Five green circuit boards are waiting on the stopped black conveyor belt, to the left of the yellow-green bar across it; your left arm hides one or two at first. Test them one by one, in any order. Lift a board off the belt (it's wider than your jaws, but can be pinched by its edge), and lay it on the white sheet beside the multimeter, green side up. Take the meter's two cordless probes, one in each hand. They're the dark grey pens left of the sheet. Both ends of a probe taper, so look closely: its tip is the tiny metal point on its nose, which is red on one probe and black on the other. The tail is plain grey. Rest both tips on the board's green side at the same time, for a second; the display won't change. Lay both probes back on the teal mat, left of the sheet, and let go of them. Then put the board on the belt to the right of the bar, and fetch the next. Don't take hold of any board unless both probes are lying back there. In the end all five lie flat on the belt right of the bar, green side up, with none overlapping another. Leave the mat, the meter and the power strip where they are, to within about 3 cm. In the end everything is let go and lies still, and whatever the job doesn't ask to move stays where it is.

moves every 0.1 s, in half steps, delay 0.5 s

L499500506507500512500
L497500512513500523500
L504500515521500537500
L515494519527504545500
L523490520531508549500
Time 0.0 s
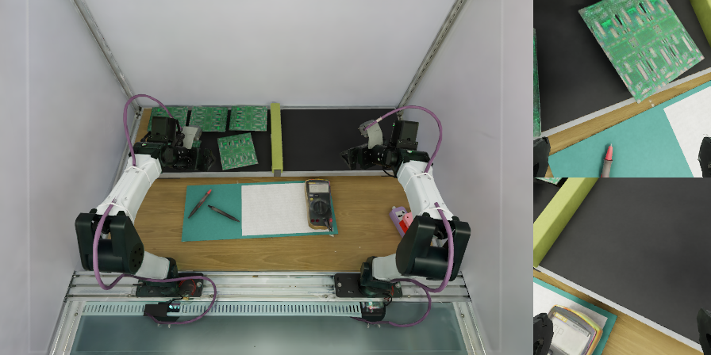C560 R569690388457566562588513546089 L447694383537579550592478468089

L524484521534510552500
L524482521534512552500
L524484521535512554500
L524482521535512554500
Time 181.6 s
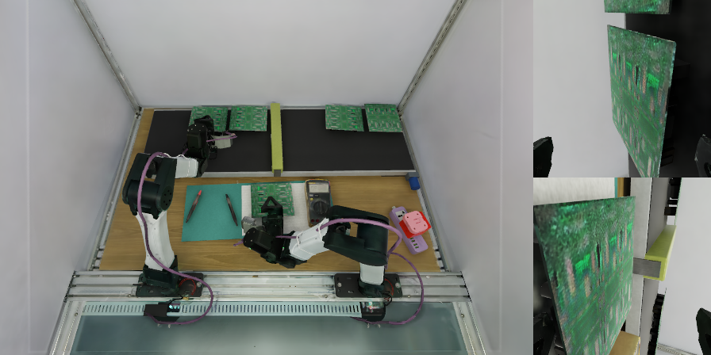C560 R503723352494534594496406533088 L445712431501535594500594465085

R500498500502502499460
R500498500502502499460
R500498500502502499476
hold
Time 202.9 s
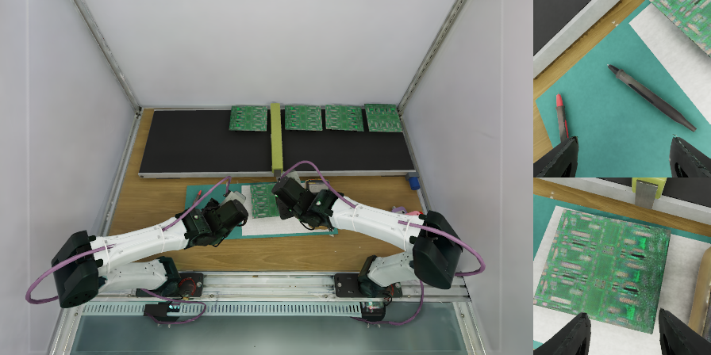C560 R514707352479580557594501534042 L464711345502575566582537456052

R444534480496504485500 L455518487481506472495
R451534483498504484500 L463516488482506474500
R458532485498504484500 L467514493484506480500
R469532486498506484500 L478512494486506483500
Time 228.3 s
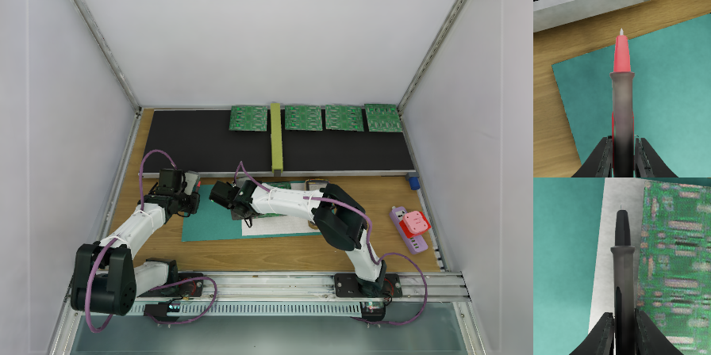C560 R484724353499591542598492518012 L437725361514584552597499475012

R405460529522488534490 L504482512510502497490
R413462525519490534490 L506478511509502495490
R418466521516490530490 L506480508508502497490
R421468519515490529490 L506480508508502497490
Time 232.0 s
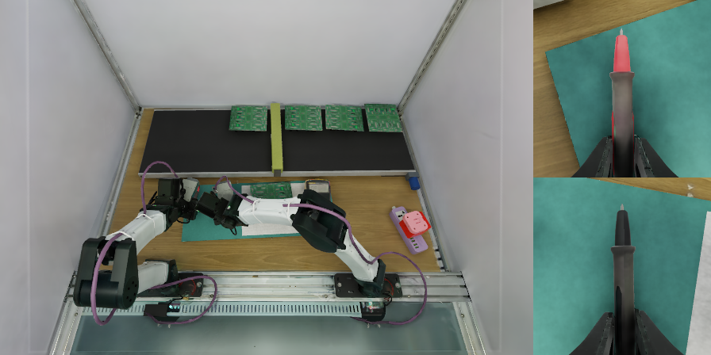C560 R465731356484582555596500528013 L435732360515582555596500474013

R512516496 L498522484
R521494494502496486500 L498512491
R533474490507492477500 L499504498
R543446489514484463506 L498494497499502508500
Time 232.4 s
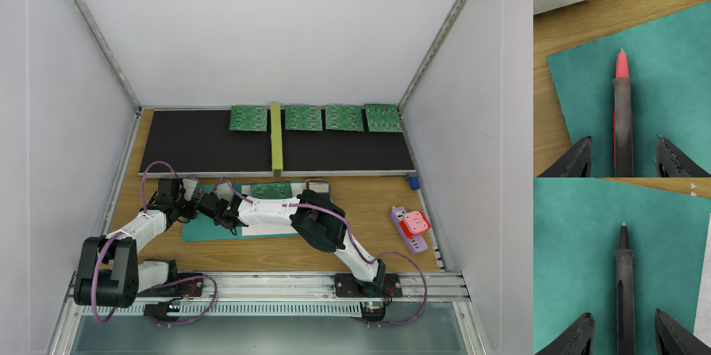C560 R465732356483582555596501528037 L435732361515582555596500473037

R548416493521478456506 L495486491495504517500
R547394499528474455509 L498464497498508527500
R541372506533472458505 L497438505502512534500
R527368512537472469508 L502414529510516538508
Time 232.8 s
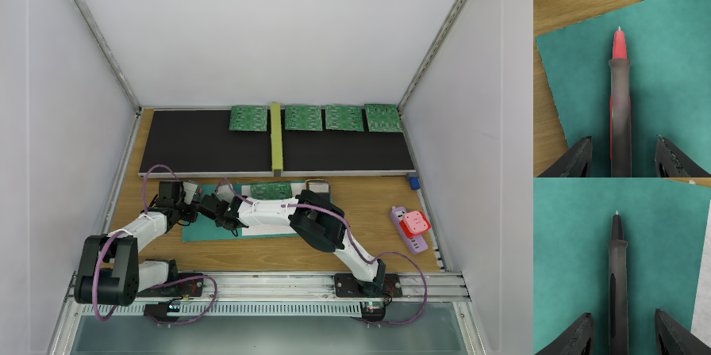C560 R467734355486583554596498528037 L435735359515583553596500474037

R520376512536474474506 L504404540515516539508
R514396514532478482500 L502424532512512534506
R519416511529482482506 L504432535513510530505
R525432509528482481505 L507430545518508526500
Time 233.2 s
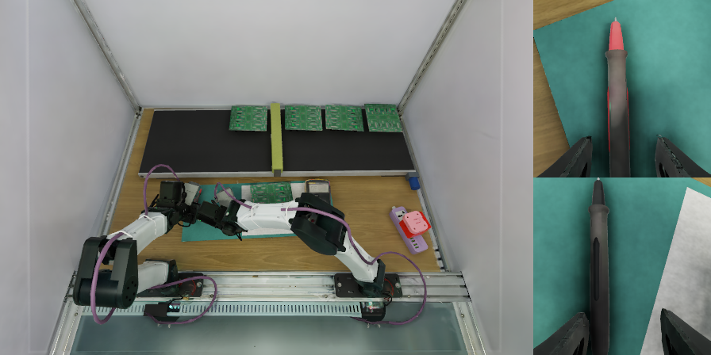C560 R473732351497582557589476538045 L435734358512585552596504471037

R525438506528482481500 L514420557525508526500
R517442505524486489500 L511434550522506521500
R517440505526486487505 L519438556523506523505
R521440504527484486505 L525438567527508525505
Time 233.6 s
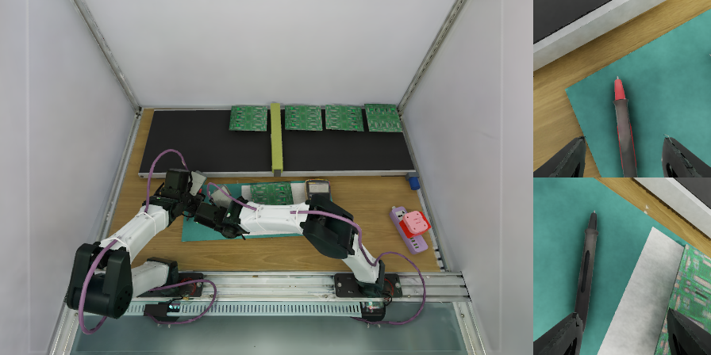C560 R475720352498574567580461546053 L438722364506581558591520462046

R525442503527486486500 L530434571529508523500
R528444501529484482506 L537432580533512525500
R528440501531482481505 L541432585532512528500
R527444502528484483500 L538440577531510527500
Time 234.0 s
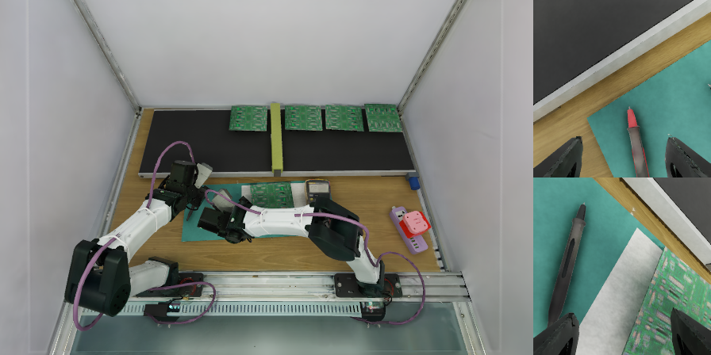C560 R478718351499569572571449549057 L441715369503577564586531459050

R528444501529482482505 L543442581531512529509
R528442501531482481505 L544442582532512531509
R524446501528484483500 L538442574529510528506
R523446500529484482506 L545440579531512529505
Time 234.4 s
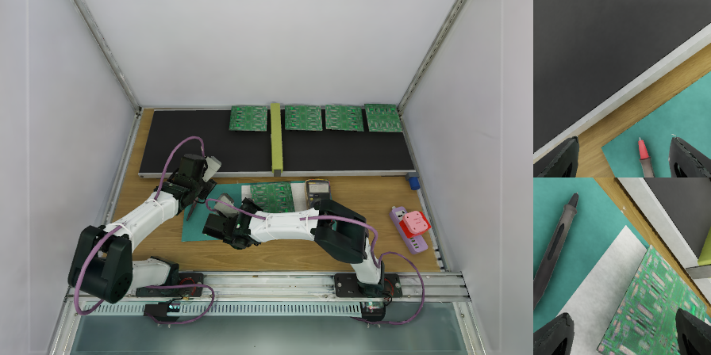C560 R482717349500563577560438551064 L446711377500572569579543455053

R524446499531484481506 L546438581530514532505
R523448500529486485500 L542442573528512529500
R524446499530484484505 L547442575529512531505
R524444499530484484505 L549442576530514532505
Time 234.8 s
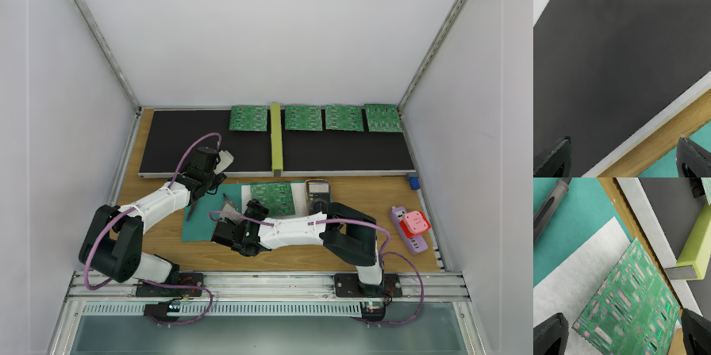C560 R488715347499556583544426551070 L454709388498565576566558452062

R520446500529486488500 L544442569528512529500
R517446499528486491505 L550442573529514531506
R513446500531486494505 L551442574530514532505
R514450502528488496500 L546442568528512526500
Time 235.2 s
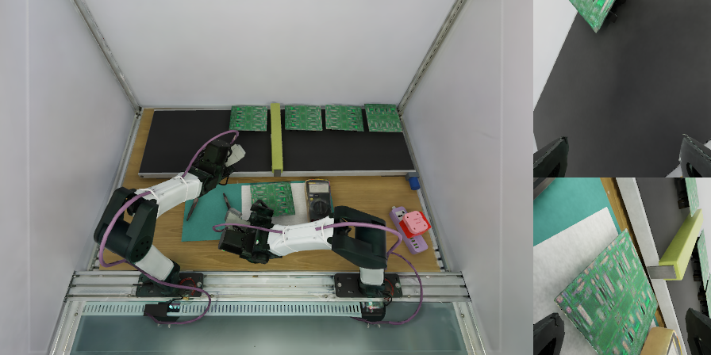C560 R492714345497549587531418548076 L459707396497559580554569451067

R519474508525490493505 L550444570528514529505
R525498516524492489505 L552444573529516531505
R526506517520494490500 L548442567528514526500
R520518520513496490500 L551444572528514526506
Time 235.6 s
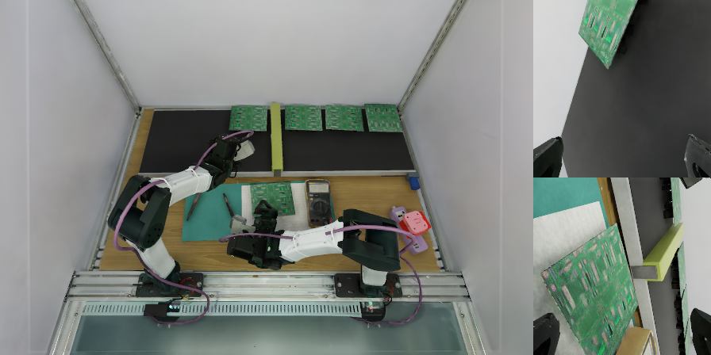C560 R496713344492541591518411542082 L466706405497553585538579452074

R510524520507500492500 L551444574528514526506
R509530521502502493500 L550442573527514522500
R512528516503504490500 L544466569526512517500
R511514511501504492500 L535488561521508514500
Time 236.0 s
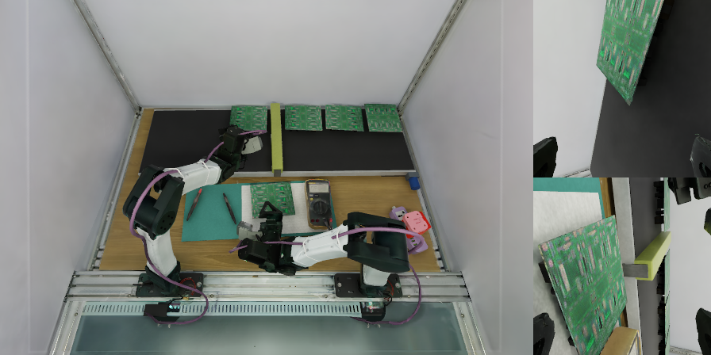C560 R501715343488535593506407536087 L472704415499545589522587456080

R507504509501504494500 L530496555520506510500
R506498508 L521502540514504504500
R506496508 L516494523510502500500
R506496508 L512484519510500497500
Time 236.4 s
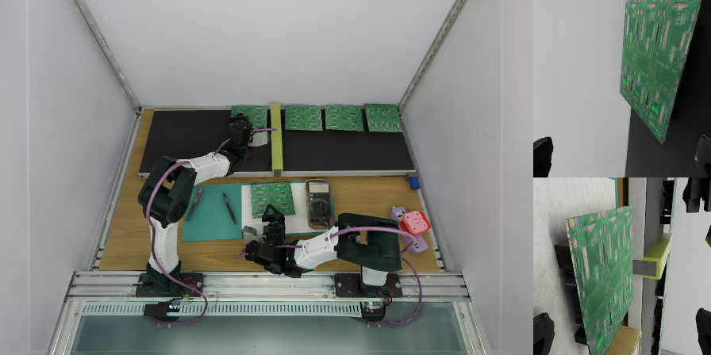C560 R503721344488533593498406533087 L478703425501537593507593463086

R506496508 L509482518509498495500
R505496509 L508486517509496495500
R505496509 L507488515506496495500
R503494508 L507482515508496494500
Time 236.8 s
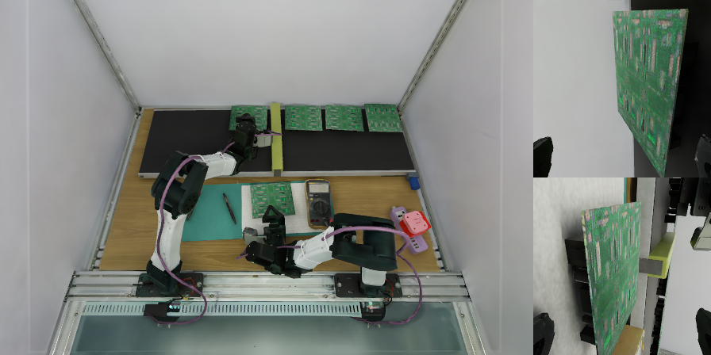C560 R504723344488534593495406533087 L482710431502535594498594465086

R501494507 L507480512506498495500
R498494504 L509480511506498495500
R497492502 L507484509505496496500
R494492502 L507484509503496498500
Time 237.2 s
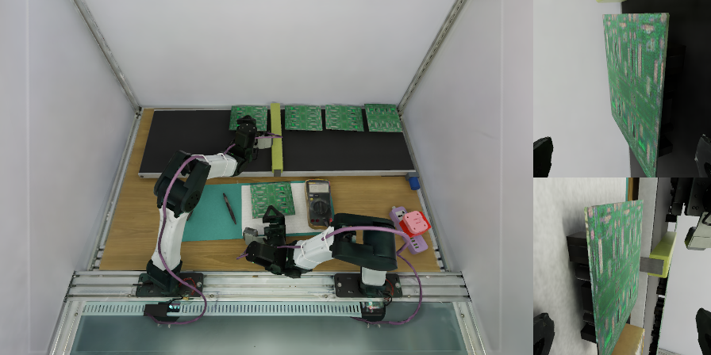C560 R504723344489534593494406534087 L482713431502536593497593465086

R496492501 L507482509505496496500
R496494501 L507480509505498496500
R497496500 L507478509505496496500
R498498501 L507478509505498496500
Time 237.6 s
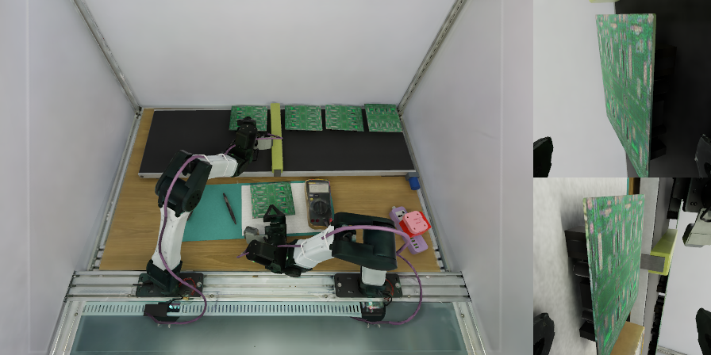C560 R505723345490534593494406534087 L482714431502536593496593464086

L507478509505498496500
L506480508505496496500
L504488505
L500496503
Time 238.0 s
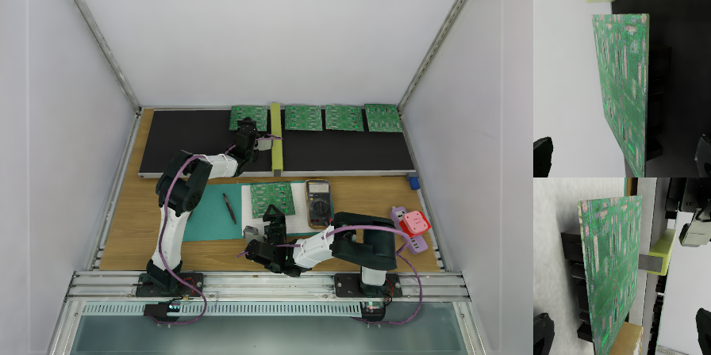C560 R505723345491534594494406533087 L482715431502537593496593463086

L496502501
L496504498
L496502498
hold
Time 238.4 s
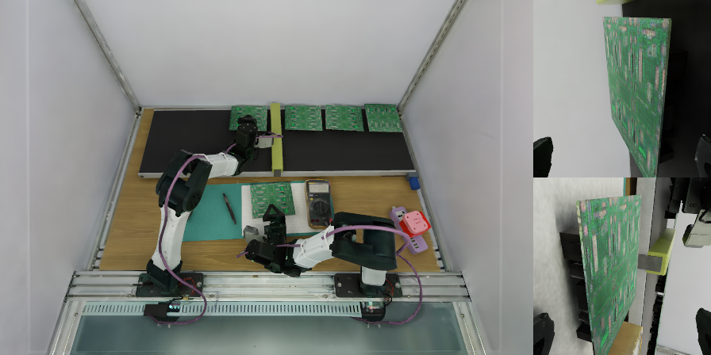C560 R505723345491534594494406533087 L483712433502534594498594466086

hold
hold
hold
R493502508501498504500
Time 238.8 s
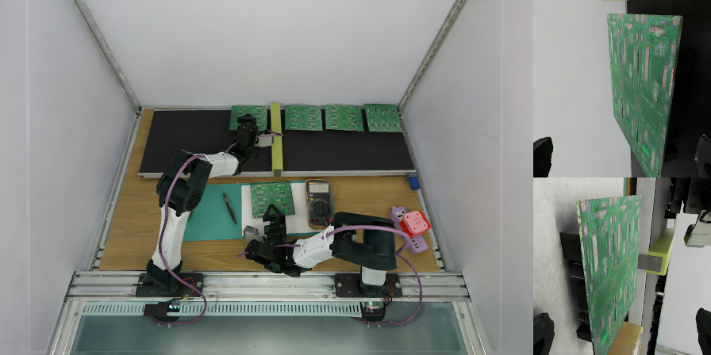C560 R505723345491534594494406533087 L482712433501534594499594466086

R488506517501498507500
R489506524
R490508523
R490508513497494500500
R490508510498492497500
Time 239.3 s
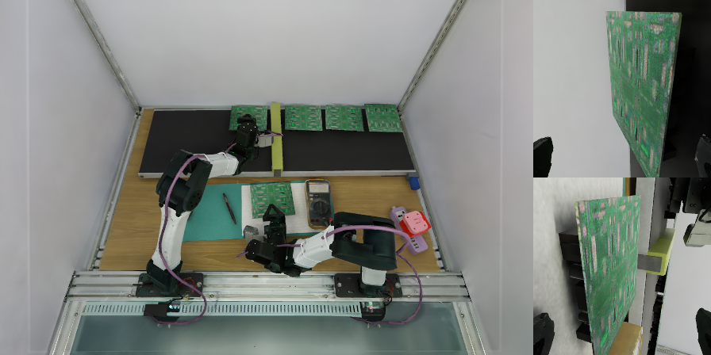C560 R504722345490533594495406533087 L482712433500534594499594466086

R490510510496492495500
R493512511495492494500
R497510510494494492500
R499506506495494491500
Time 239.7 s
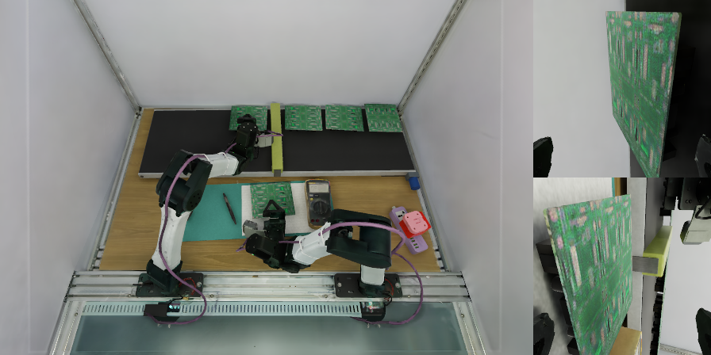C560 R504722349492531595500405531087 L482712433500534594499594466086

R497506500495494491500
R496506498495494494500
R495506497495494494500
R495506497496494495500
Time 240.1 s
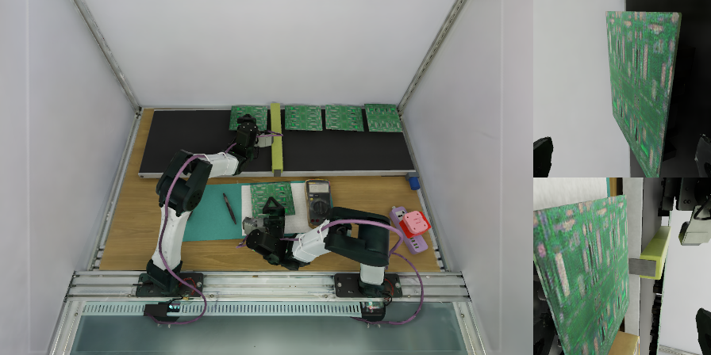C560 R504722352492531595499405531087 L482712433500534594499594466086

R495506497496494495500
R495506497496494495500
R495506497495494497500
R496504498496496498500
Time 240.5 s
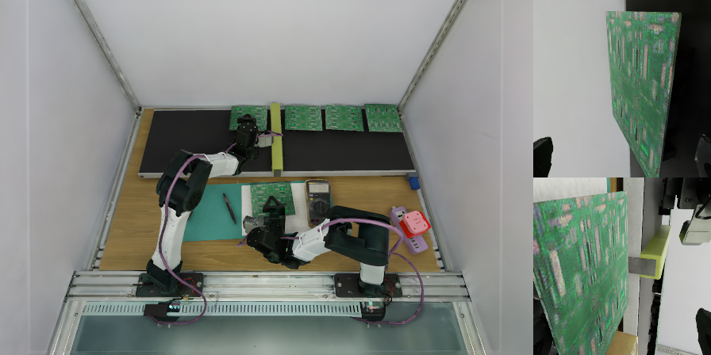C560 R504722353493531595498405531087 L482712433500534594499594466086

R499504498
hold
hold
hold
hold
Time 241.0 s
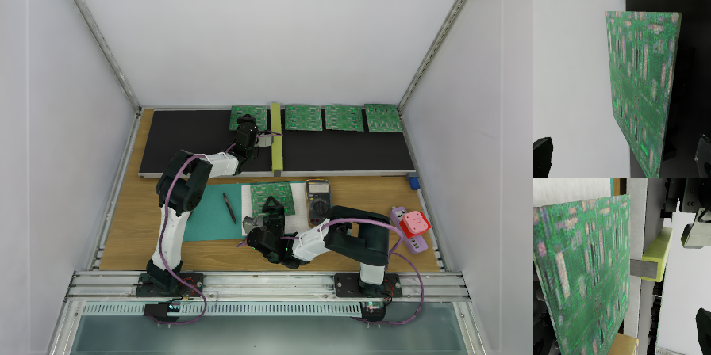C560 R504722352491532594496405532087 L482712433500534594499594466086

hold
R500496500500500500460
R500496500500500500460
R500496500500500500460
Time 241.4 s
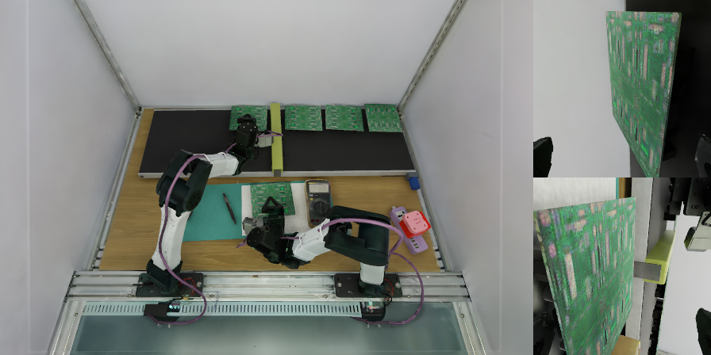C560 R504723352491534594495406533087 L482712433500534594499594466086

R500494500501500502460
R498494501502502503460
R498492501502502503476
R498494501
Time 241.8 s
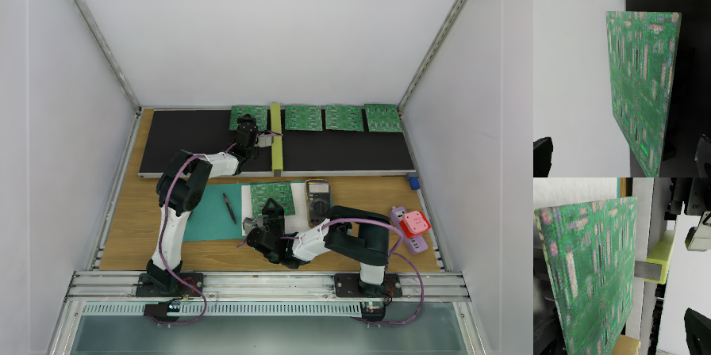C560 R504723352491534594494406534061 L482712433500534594499594466086

hold
R502508496
R502508496
R507500492498498491498
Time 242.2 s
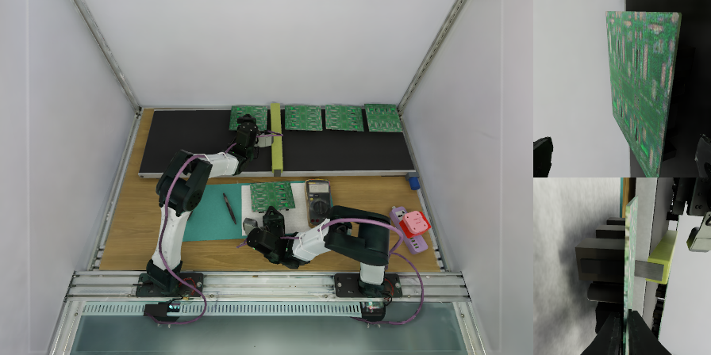C560 R504723352491534594494406533004 L482712433500534594499594466086

R513492487496498485498
R522472483494498477498
R531452481495500471498
R524428486494500477498
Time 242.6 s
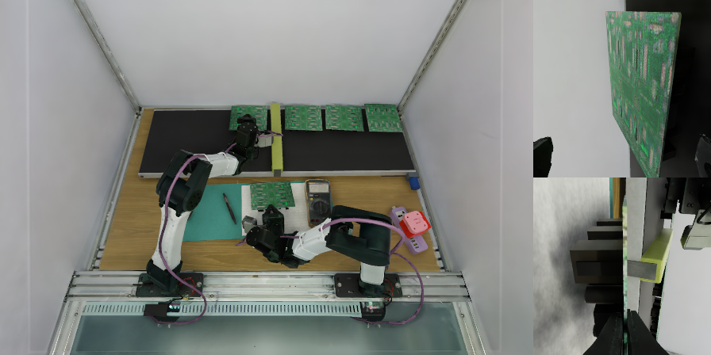C560 R503722353491533594496405532003 L482712433500534594499594466086

R513410490497500487498
R506404495498500494498
R508406504499498506498
R511408511501496514498
R511410517503496520498
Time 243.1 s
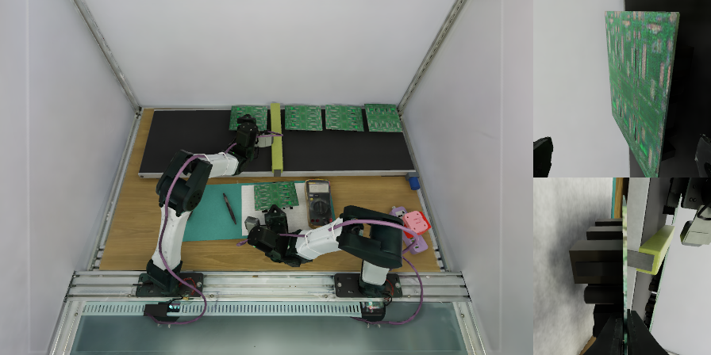C560 R507718351494536593487407535003 L482712433500535594499594465086

R526420536507494522498
R542436551509494521498
R546454553509494518498
R555474551509492511498
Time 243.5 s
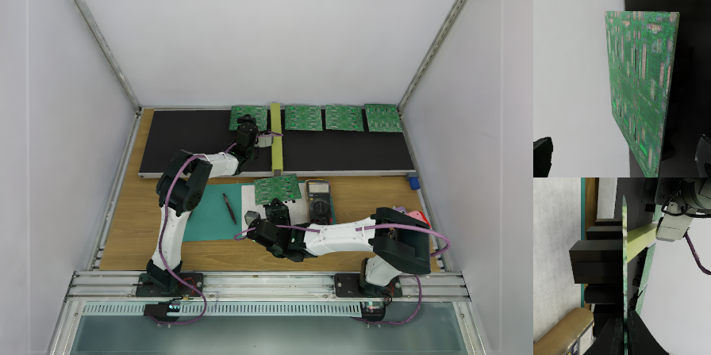C560 R507704351493538592486408537003 L482712433500535594499594465086

R551486546508488507498
R556492545507488505498
R560488547507488505498 L501506502
R557484547509488505498 L501514504
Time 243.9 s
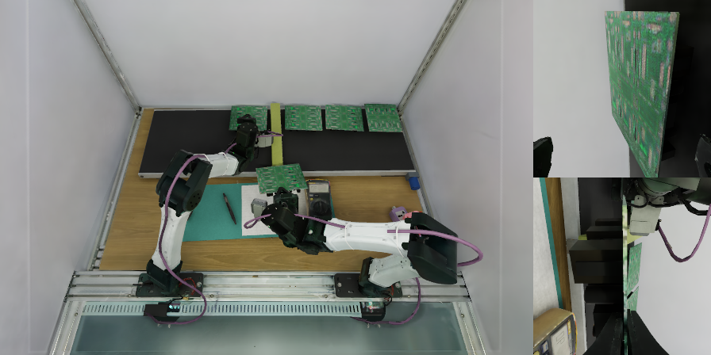C560 R513693356487536593495407535003 L482712433500535594499594465086

R554484546509486505498 L501522507
R554486546509486505498 L502520509
R553484548509486505498 L500520510
R551482549511486504498 L501522512
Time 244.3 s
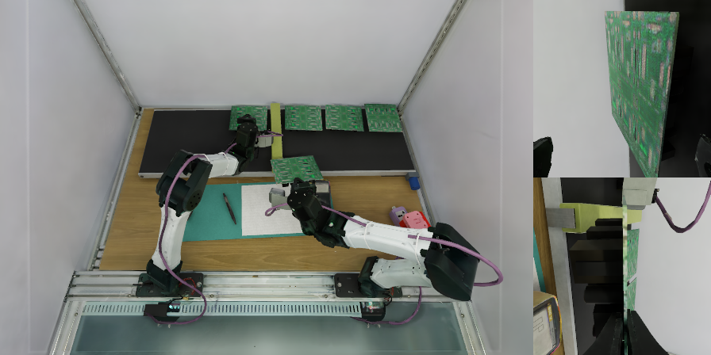C560 R525693363487536592496407536003 L482712433500535594499594465086

R550476550514486504498 L501522514
R548470554517486505498 L501522514
R546466555518488506498 L502520516
R525466544518486506498 L505518516
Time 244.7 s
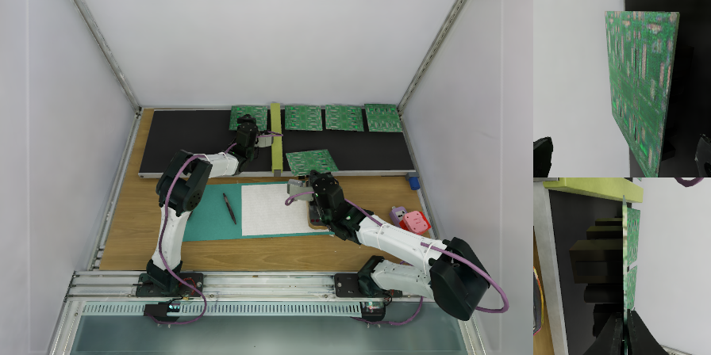C560 R538694371488537592495407537003 L482712433500535594499594465086

R526470543517488505498 L505514516
R531466547517488502498 L505512519
R552462556518492504498 L506510521
R538456549520492502498 L506510521
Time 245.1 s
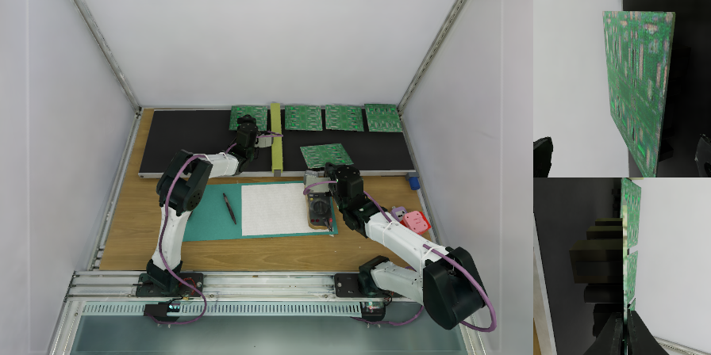C560 R551694379488538592496407538003 L482713433500535594498594465086

R534442552525492503498 L507508522
R533428558530490502498 L504508522
R549422569532492502498 L506506523
R544426562531496501498 L504508522
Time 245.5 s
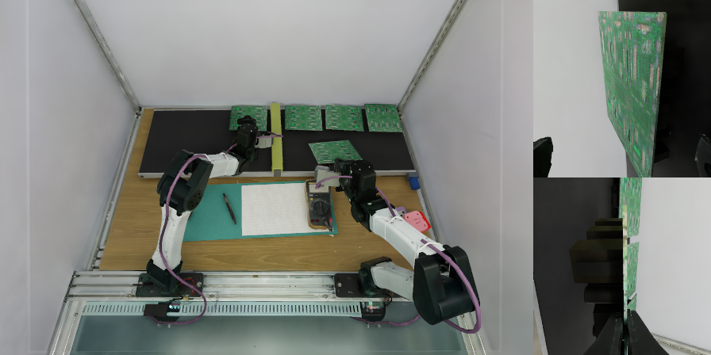C560 R559696383488539591496408539003 L482714433500535593498593465086

R543440558532496498498 L503508523
R539456556532496495498 L503510523
R551466559532498495498 L501510524
R548488554529504495498 L501510524
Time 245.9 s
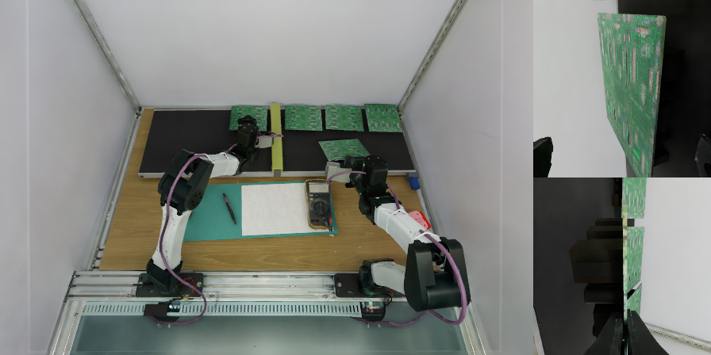C560 R569698388490540591498409540003 L482714433501535594498594465086

R527496547529502495498 L500512526
R504486538530498497498 L499512524
R497494525523496497498 L499512524
R496498514519496498498 L496510524
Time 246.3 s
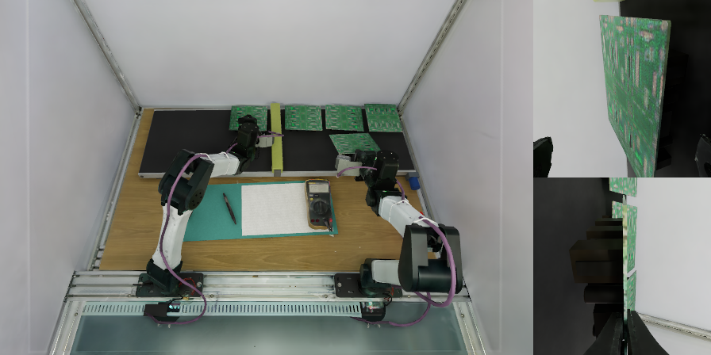C560 R579700395494538592499408538003 L483714434501535594498594465086

R493506508514496499498 L496510524
R494512505512496499498 L494512522
R492510503509496498498 L496512521
R492502503512496499498 L496512521
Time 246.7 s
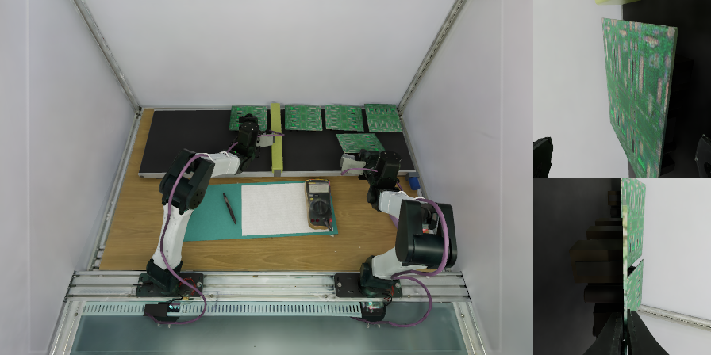C560 R583705399496536593500407536003 L483714435501534594499594466086

R492498503512496499498 L497512522
R494498502512496499498 L497512522
R492496503510496500498 L496514521
R494502502507496499498 L495512519
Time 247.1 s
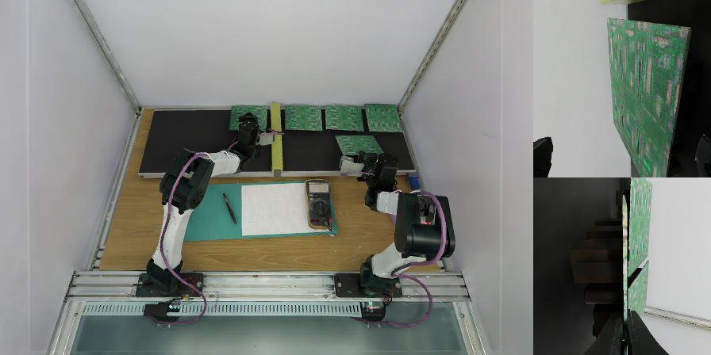C560 R583709399496536593500407536003 L483713436501534594499594466086

R493508501504496499498 L496510518
R493508501 L495510519
R493508501 L496510518
R492506499 L495510517
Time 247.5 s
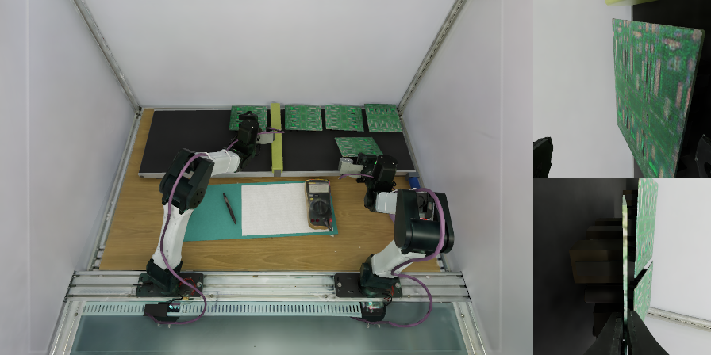C560 R583711399496536593500407536003 L483712437502533594499594467086

R492506499 L495512517
R493506498 L495510517
R493506498 L495510517
R493504498 L496512514
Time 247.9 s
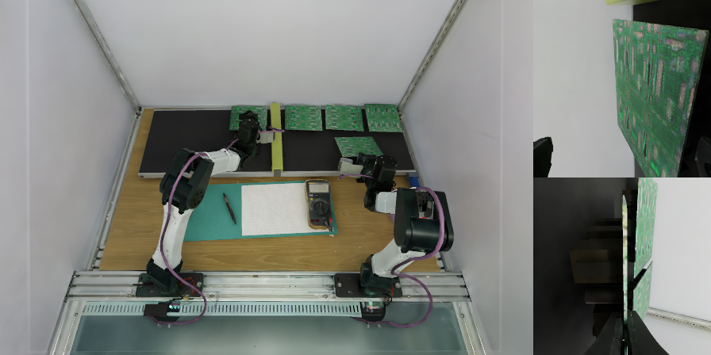C560 R583711400496536593499407536003 L484712437501534594499594466086

R493504498 L496512508
R494504499 L500512503
R496502498 L503504500
R494502499 L503496500
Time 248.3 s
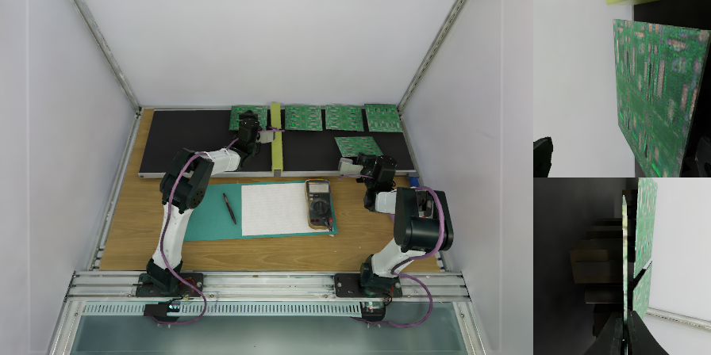C560 R583712400496535594499406535003 L483711438501534594499594466086

R497502500 L503494500
L503496500
hold
R496502498
